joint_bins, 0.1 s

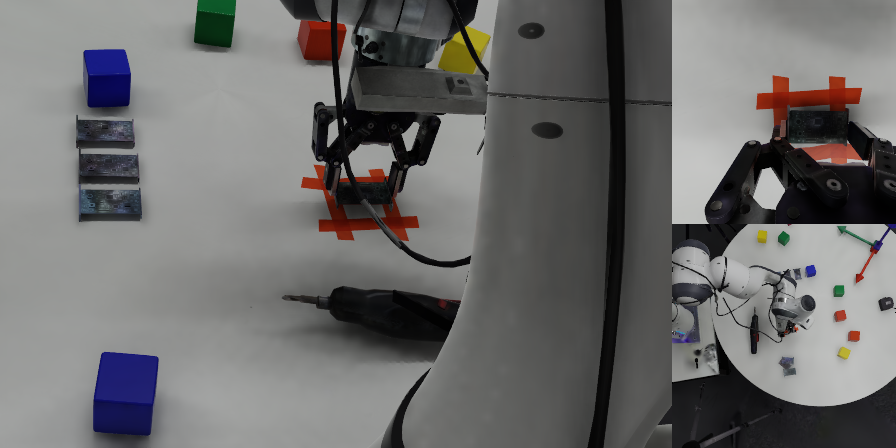R joints 1 37 -11 -107 7 130 -13, 561 -98 23, -24 2 -97, 2 100 1, 63. Camera -121 205 701, 65 -27 -71, -19 -96 20

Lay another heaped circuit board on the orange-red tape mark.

128 128 128 128 128 128 128 70
